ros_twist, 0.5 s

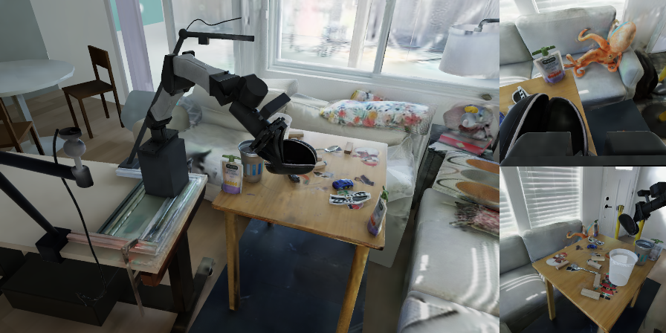R 552 -291 173, 79 -22 -58, -32 -94 -7, 5. Camera 687 -1005 629, -25 81 -54, 96 29 0

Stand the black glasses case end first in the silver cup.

twist: {linear: {x: -0.039, y: 0.057, z: 0.011}, angular: {x: 0.70, y: -0.03, z: -0.25}}
gripper: {position: 0.000}
